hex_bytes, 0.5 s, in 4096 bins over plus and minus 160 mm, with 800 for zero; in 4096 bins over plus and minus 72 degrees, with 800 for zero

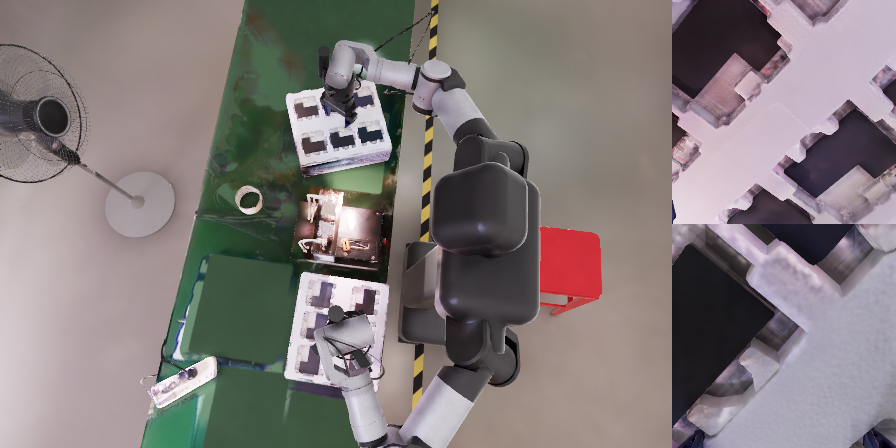R 12 1268 715, 0 100 0, 81 0 -58, 71. L 13 1182 2, 0 100 1, -81 1 -59, 102. Camera 1379, 0 97 26, 100 0 0

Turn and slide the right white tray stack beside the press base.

7C68AA8017FB7FE7046C0800800800800800800000
